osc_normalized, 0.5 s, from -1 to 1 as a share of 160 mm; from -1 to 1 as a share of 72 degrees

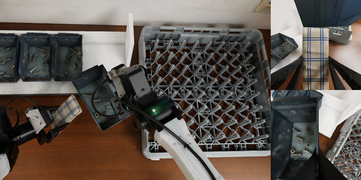R 385 -27 213, 42 31 -85, 50 -87 -7, 3. L 344 157 125, 48 -81 -34, -86 -51 -1, 61. Camera 150 9 953, 32 -11 -94, -4 -99 10

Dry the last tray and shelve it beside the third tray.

[0.000, -0.002, -0.003, 0.000, 0.000, -0.003, 1.00, 0.447, -0.241, -0.022, 0.002, -0.003, 0.004, 0.01]
